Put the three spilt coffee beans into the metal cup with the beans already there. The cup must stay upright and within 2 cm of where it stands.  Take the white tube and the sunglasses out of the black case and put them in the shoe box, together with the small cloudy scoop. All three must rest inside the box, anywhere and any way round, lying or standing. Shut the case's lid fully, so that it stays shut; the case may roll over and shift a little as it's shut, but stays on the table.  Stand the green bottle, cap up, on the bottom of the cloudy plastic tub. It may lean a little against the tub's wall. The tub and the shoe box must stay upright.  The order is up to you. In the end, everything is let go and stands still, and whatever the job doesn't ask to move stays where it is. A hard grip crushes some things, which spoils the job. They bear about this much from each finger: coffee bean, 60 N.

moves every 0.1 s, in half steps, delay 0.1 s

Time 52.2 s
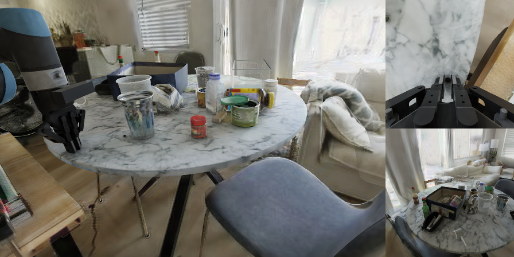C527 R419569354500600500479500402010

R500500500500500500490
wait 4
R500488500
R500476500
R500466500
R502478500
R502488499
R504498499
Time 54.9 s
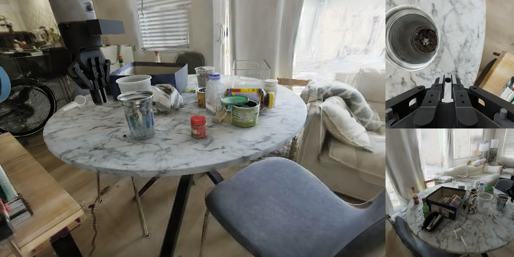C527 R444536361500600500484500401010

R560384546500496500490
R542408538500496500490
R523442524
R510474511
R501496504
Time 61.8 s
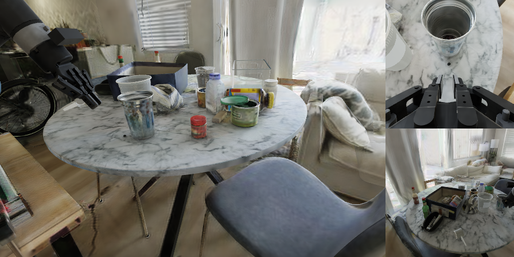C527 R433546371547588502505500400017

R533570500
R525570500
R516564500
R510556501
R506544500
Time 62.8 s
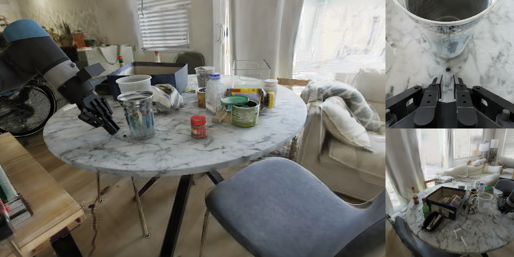C527 R440565371547588502505500400017

hold
R510502501502500500507
R520500501500500500507
R527500501500500500507
R524500502
R522500502
R520500501
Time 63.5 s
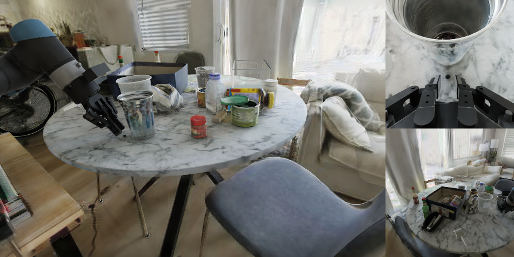C527 R445566371547588502505500400024

R515504500
R510510501
R510512502
R510508502
R508506500
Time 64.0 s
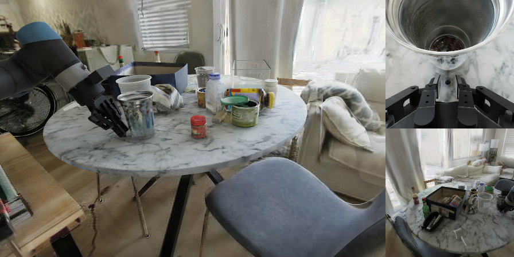C527 R447567371547588502505500400024

R506504500
R506504500500500500491
R504500501500500500491
R504498501500500500492
R501494502
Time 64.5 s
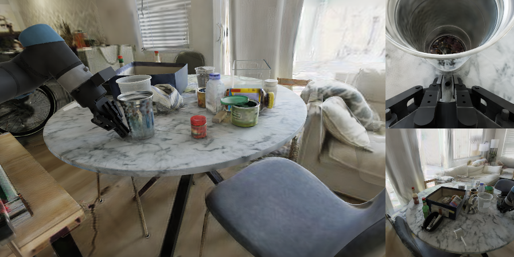C527 R447568371546589502505500400015

R504496501
R501496502
hold
hold
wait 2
R502498500500500498485
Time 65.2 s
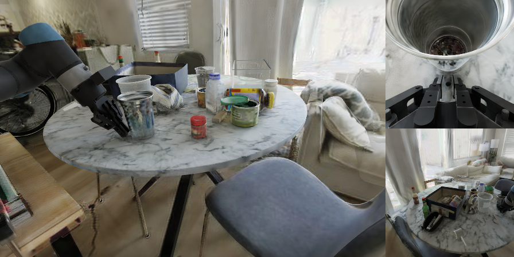C527 R447568372546589502505500400015

R502498500500500498485
R500498500500500500485
hold
hold
hold
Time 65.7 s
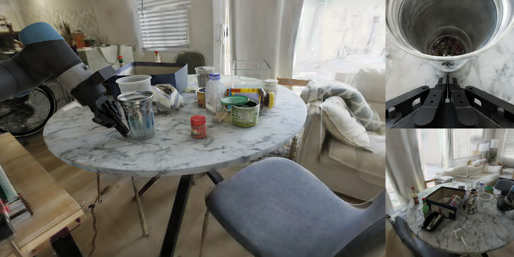C527 R447568372546589502505500400001

hold
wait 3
R494490500
R490480499
R485472500
R490482499
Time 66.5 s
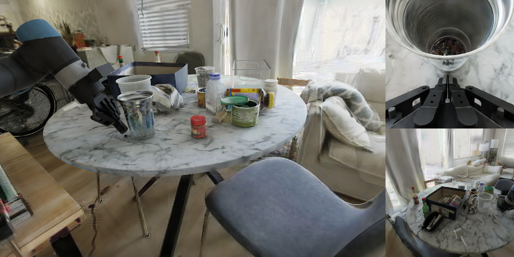C527 R446565372547588502505500400001

R494492500
hold
hold
R488504497
R468512496
R462516494
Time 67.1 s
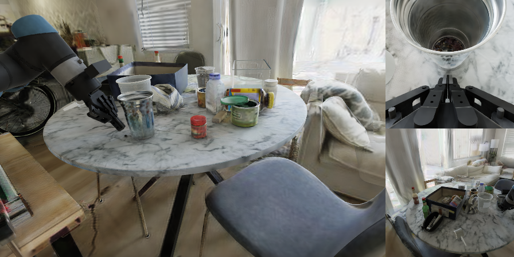C527 R444564372547588502505500400001

R474512497
R492504498
hold
hold
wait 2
R510500501500500500523
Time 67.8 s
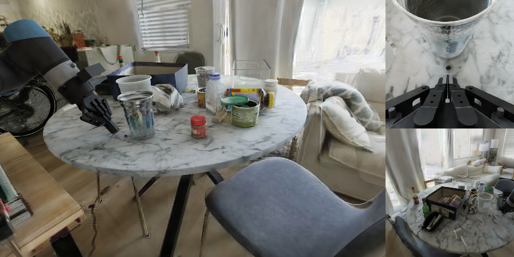C527 R440566371547588502505500400001

R520500501500500500523
R524500502500500500523
R523502500500500500511
R523502500
R523502500
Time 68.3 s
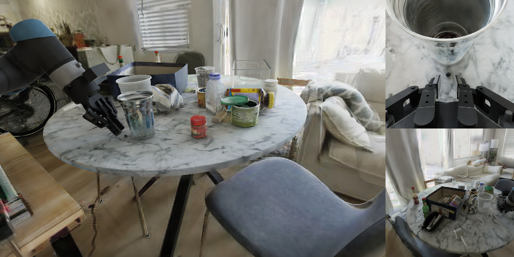C527 R444566371547588502505500400024

R518500501
R514506502
R512510501
R510512501
R508508500
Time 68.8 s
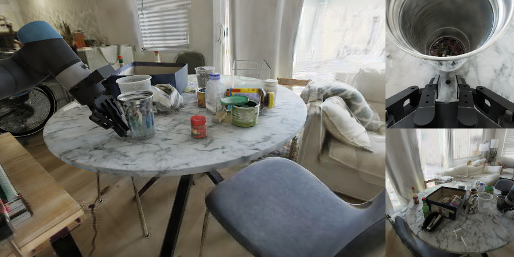C527 R447567371547588502505500400024

R506506500
R506506500
R506504501500500500491
R506502501500500500491
R500500500500500500491
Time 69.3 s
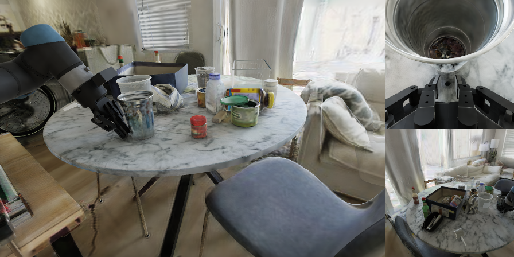C527 R448568371546589502505500400020

R500500500
R490492498
R496496499
R498494500
hold
